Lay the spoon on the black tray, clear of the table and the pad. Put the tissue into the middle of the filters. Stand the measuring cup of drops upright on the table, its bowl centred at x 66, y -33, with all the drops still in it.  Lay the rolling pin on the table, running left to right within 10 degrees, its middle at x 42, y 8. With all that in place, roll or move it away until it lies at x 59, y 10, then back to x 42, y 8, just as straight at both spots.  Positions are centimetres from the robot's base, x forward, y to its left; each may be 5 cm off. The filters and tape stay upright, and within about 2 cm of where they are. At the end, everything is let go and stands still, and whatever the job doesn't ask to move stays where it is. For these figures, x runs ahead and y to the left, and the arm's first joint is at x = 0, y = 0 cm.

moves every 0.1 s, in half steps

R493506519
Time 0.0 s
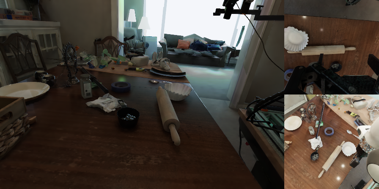C525 R574494388489599486502487401088e689434344

R489512538502502499500
R474526578503504498500
R465536615505506497500
R454546651506508494500
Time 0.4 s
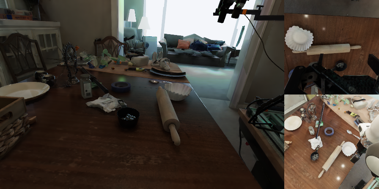C525 R571498396488598487499487401088e685431347

R447550672506510491500
R443552684509512487500
R439552689510512486500
R437552690510514486500
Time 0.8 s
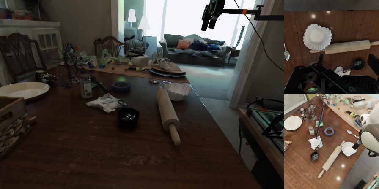C525 R564506420489599491491490401088e667424354

R435552691512514485500
R433552691509514485500
R428552687507512486500
R426552688507512488500
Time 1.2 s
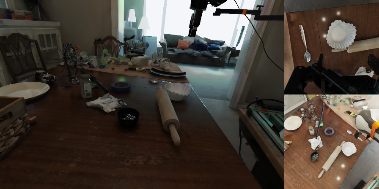C525 R558514445494600496482495402088e643421362

R424554689507510488500
R430550679506508491500
R435546668506506491500
R446536635505504492500
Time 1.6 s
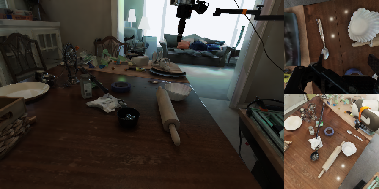C525 R550522468498600499476498403088e618426371

R456524605503502493500
R470510564
R479496535
R486488516
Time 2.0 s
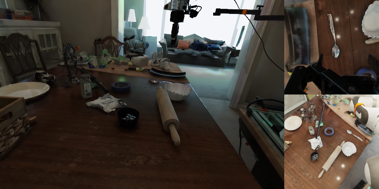C525 R547526478501600501474501403088e608432376

R490486506
R492486503
R495492503
R498498504
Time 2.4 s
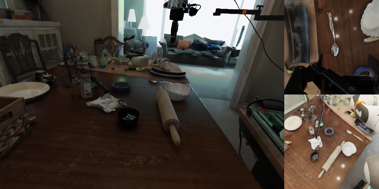C525 R546524478500600500475500403088e607432377

R499504503
R498504501
hold
hold
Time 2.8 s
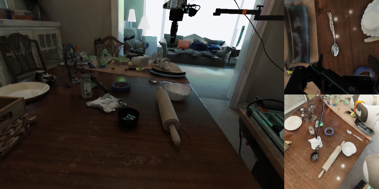C525 R545524479500600500476500403088e606433378

hold
hold
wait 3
R500518500500498500460
R498538501500496500460
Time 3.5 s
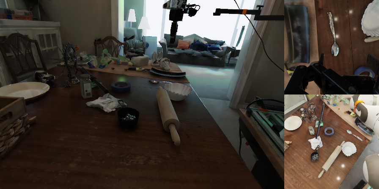C525 R545525479500600499476500403081e606433378

R493580504500490500460
R491616508501486502460
R489654516503478501470
R487676520503474501479
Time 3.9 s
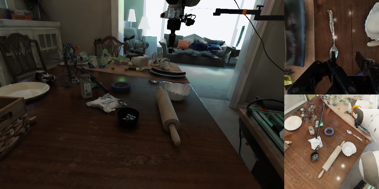C525 R544539479501600498483498401042e602437380

R487672520503476501489
R487658520504478502500
R490618518504484502500
R491582515505488504500
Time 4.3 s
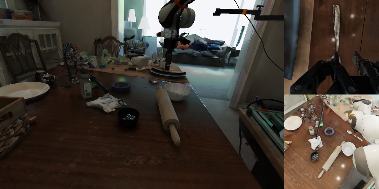C525 R543562481502600497493497400036e594445386

R491542513505492504500
R490514511505496504500
R490500511505498504500
R489498509505498504500
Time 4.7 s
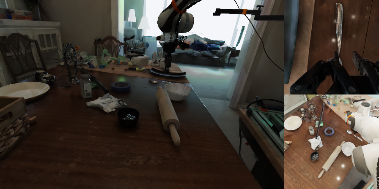C525 R543566481502600498495498400036e593447387

R491500508505498504500
R494502506
R496502505
hold
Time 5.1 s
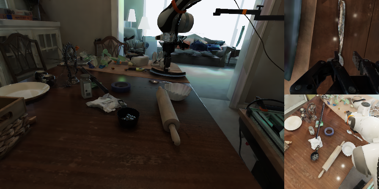C525 R542565482501600499496499400036e593447387

hold
R503502498
R504502495
R504502495
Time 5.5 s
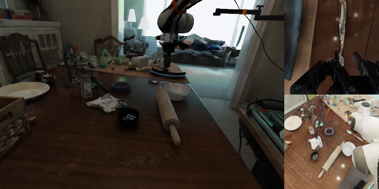C525 R541566483500600500496500400036e593447388

R502500496
R502498496
R501496497
R501496497
R501512497
R501528497
R499556498
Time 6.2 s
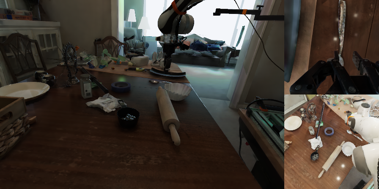C525 R542568482500600500496500400036e593448388

R498580501
R499588506
R501588509
R499572510
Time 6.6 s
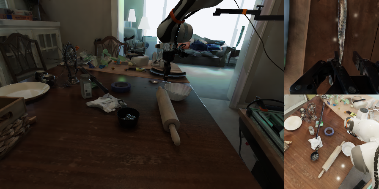C525 R542578481500600500496500400036e591451390

R496556512
R493534512
R491518513
R491510513
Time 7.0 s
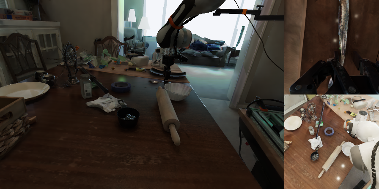C525 R543583481501600500496500400036e589454391

R490506514
R491506513
R491506513
R494508509
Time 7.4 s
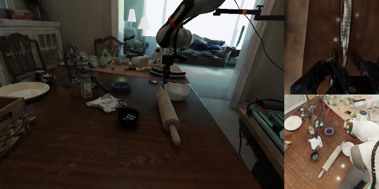C525 R542583482500600500496500400036e589454392

R496506505
R498504501
hold
R501498497
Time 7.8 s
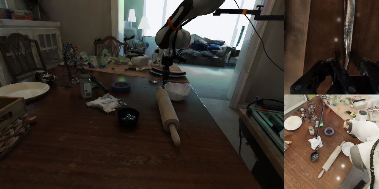C525 R541585483500600501496501400036e588456392

R502496496
R501496494
R501496494
R502496496
R502496496
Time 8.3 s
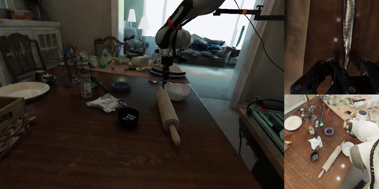C525 R541585482500600500496500400036e588456392

R502496496
R502496496
R502496499500502500464
R502496499500502500464
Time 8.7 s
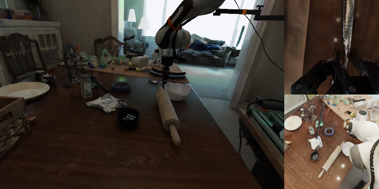C525 R541585482500600500496500400028e588456392

R502496499500502500467
R502496499500502500477
R501496497500502500487
R501496497500502500490
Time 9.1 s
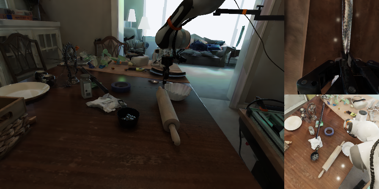C525 R542584482500600500496500400010e589456392

R502476499500504500491
R502456499500504500491
R503418501500508500491
R504388502500512500491
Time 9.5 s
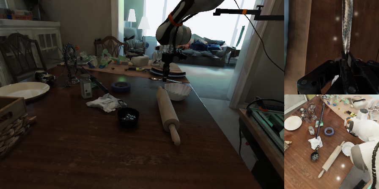C525 R541578483499600499494499400010e590453391

R510382522501514497491
R515388542502514496491
R525424584503516493491
R532460620503516493491
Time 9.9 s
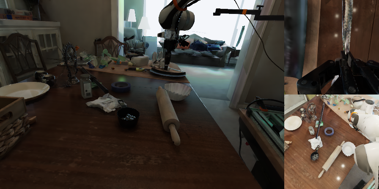C525 R542561488496600498487498401010e595449391

R537492645503518491491
R536514660503518491491
R526530655503516491491
R513538646502512492491
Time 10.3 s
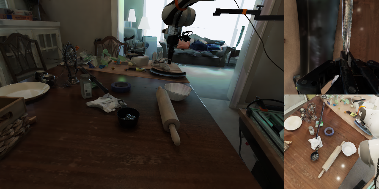C525 R550557508498600498479498402010e596457401

R500556621503510493491
R495572603504506495491
R488590570502504496491
R485600543
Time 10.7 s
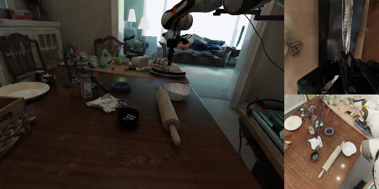C525 R553563520499600499476498403010e597469411

R483590525
R485576517
R485558517
R486548519506504501491
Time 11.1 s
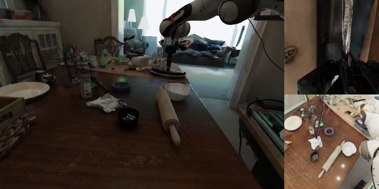C525 R552574520501600496477497403010e596477414

R487536520508504502491
R490530521508504502491
R489524519506504501491
R489522516506504501491
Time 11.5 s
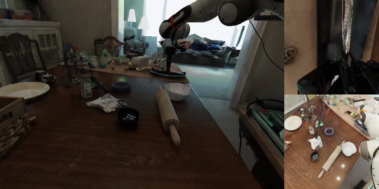C525 R552575521500600497476497403010e596478414

R489522516506502501491
R493520514
R496514512503502501537
R498506508502502499537
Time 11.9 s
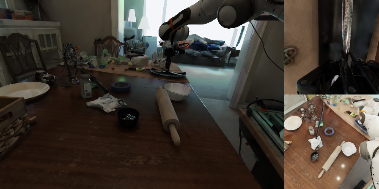C525 R551578522500600499475499403015e596480415

R499500506502500499535
R499496503500500500526
R502498499500500500517
R502498496500500500508
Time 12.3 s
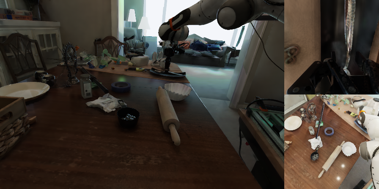C525 R551578523500600500475500403046e596481415

R502500496
R502500496
R502500496
R502500496
R502500496
R502500496
R502500496
R502500496
R502500496
R502498496
R501498497
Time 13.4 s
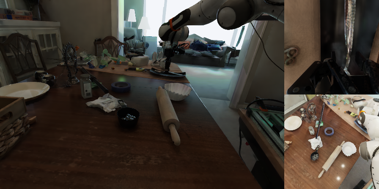C525 R551579523500600500475500403046e596481415

R501496497
R500494496
R500494496
R501476497
R501458497
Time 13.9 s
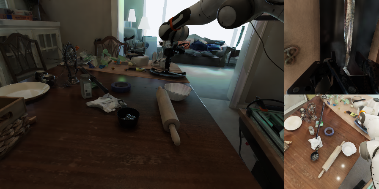C525 R550577523499600500475500403046e596480415

R501424494
R503398491
R498398468
R491408446496504493500
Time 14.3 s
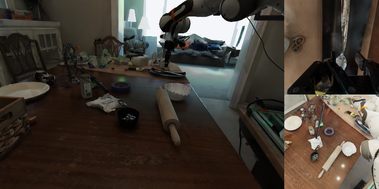C525 R548564523497600502475501403046e597473412

R479442409496510493500
R467470379495518492500
R457490352496524493500
R451496339498530494500
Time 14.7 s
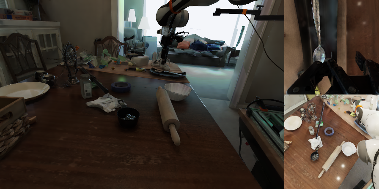C525 R539559507497600499468498405046e593462402

R452496333500534493500
R457492333501538494500
R457488337501540494500
R458486342502542496500
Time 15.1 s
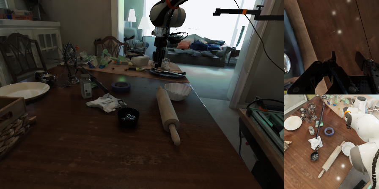C525 R528560481499600498452498412046e590451387

R457486345502544496500
R455484348503544498500
R452484352503546498500
R450484356503546498500
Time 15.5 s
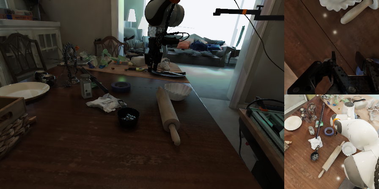C525 R517559455499600498435497424046e590443374

R448484360505546497500
R444484362505546497500
R442484366505546497500
R441484367505546497500
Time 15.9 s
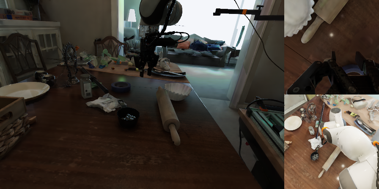C525 R507558429499600497420498440046e591439364

R437484369506544498500
R437484372506542498500
R435490373506540498500
R433498374506538498500
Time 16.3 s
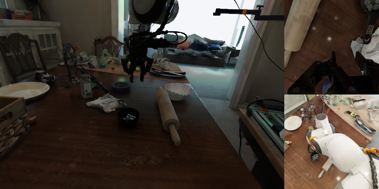C525 R497558405499600497410498457046e591438355

R436510389506534498500
R438522404506528498500
R449528440506522498500
R456530469506516498500
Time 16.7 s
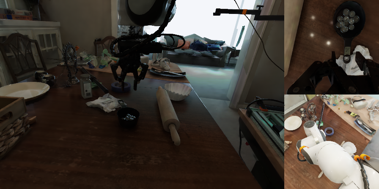C525 R491560386500600497405499468046e590439349

R464522499506512498500
R468512516506508498500
R469504522504506500500
R469500522506506501500
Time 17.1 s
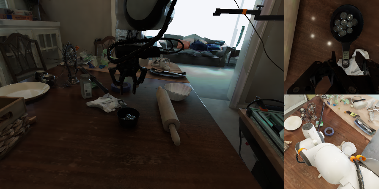C525 R491562384500600498405499470046e589440348

R471500521504504500500
R472500523504504500500
R474500522
R479500516
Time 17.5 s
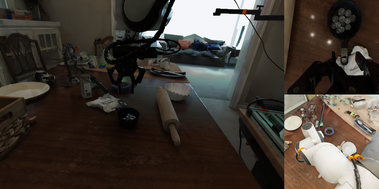C525 R488563386500600500404499472046e587441348

R487496509
R494494502
R501494497
R502494496
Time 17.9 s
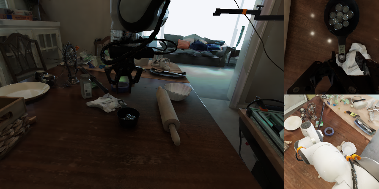C525 R486563387500600501404500472046e586443347

R505496497
R505498497
R505498497
R505498497
R503498498
R503498498
R503498498
R503498498
R502518499498490501500
R499540498498480501500
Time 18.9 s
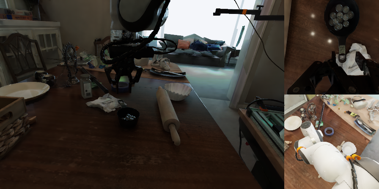C525 R487563387501600500404501471046e585443348

R497570499498480501500
R494598502499484503500
R489600505500490504500
R486592504500492504500
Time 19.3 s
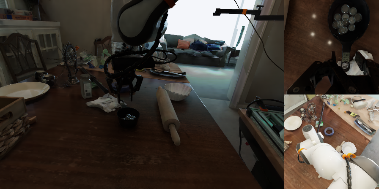C525 R488571387502600500406502466046e583446348

R486562504500494504500
R483534504500494504500
R481516503500494507500
R479506501500494507500
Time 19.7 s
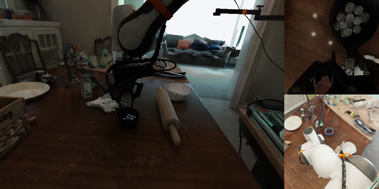C525 R489578387503600500406503466046e580449348

R479506501500494507500
R481508500499494506500
R484508501499496506500
R489508502
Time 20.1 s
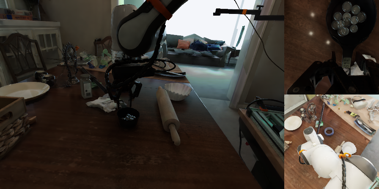C525 R487578387500600500407500464046e580449348

R492508503
R497506502
R498504501
hold
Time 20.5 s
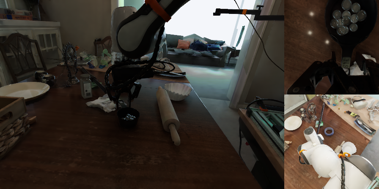C525 R486579387500600500407500464046e579450348

hold
hold
hold
R500498500500500500460
R502496499500500500460
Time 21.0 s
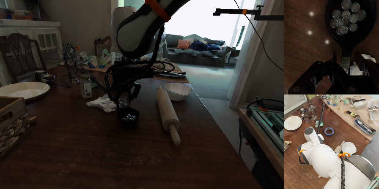C525 R486579387500600500407500464038e579450348

R502498499500500500460
R502498499500500500467
R502498499500500500476
R502498499500500500477
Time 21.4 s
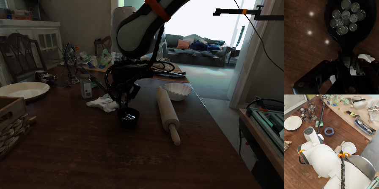C525 R486579387500600500407500464023e579450348

R502480499500500500477
R502462499
R502428499
R504396500
R514376507
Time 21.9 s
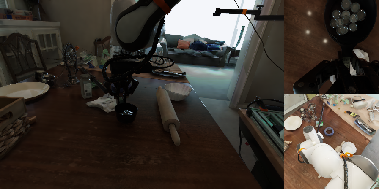C525 R484573388497600500407497463023e581448349

R523370514
R534392538500508493490
R542418561502514492490
R551452598502526492490
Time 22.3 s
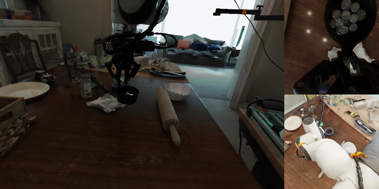C525 R485558393497600498406496466023e587442351

R558474627502536492490
R563486650502546492490
R562490660502554492490
R557492663500560493490
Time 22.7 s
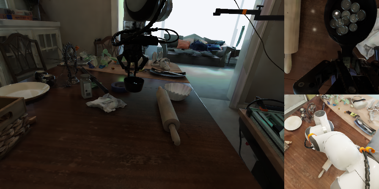C525 R494555416498600500401498485023e588441357

R551496660500564496490
R545498659500566496490
R541502659498568494490
R539502660498568494490
